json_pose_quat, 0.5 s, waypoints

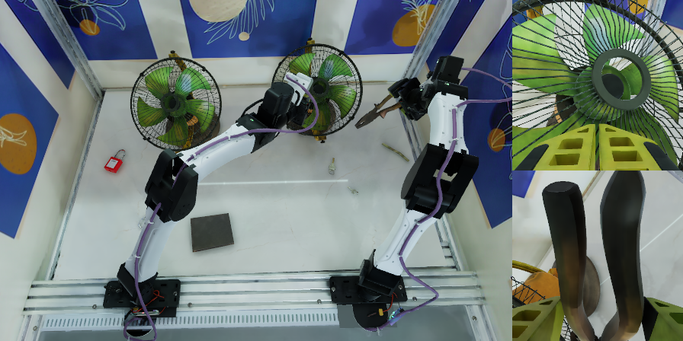R 505 -438 203, 67 16 -73, -52 -60 -61, 50. L 494 -151 236, 76 -56 -31, -59 -81 0, 0. Camera -178 -13 962, 51 0 -86, -2 -100 -2
{"right": {"position": [0.505, -0.438, 0.203], "rotation": [0.226, -0.846, 0.384, -0.293], "gripper": 0.050}, "left": {"position": [0.494, -0.151, 0.236], "rotation": [0.182, 0.770, -0.253, 0.556], "gripper": 0.000}}

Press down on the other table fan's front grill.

{"right": {"position": [0.454, -0.427, 0.214], "rotation": [0.121, -0.922, 0.200, -0.308], "gripper": 0.009}, "left": {"position": [0.465, -0.129, 0.271], "rotation": [0.185, 0.773, -0.257, 0.549]}}
